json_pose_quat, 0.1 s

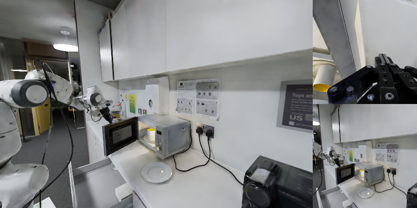R 595 219 236, 40 -2 -92, 5 100 0, 1. Camera -11 -701 542, 80 59 -14, 59 -81 -2
{"arm": {"position": [0.595, 0.219, 0.236], "rotation": [0.203, 0.024, 0.979, -0.007], "gripper": 0.001}}

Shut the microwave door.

{"arm": {"position": [0.595, 0.193, 0.235], "rotation": [0.206, 0.025, 0.978, -0.005], "gripper": 0.000}}
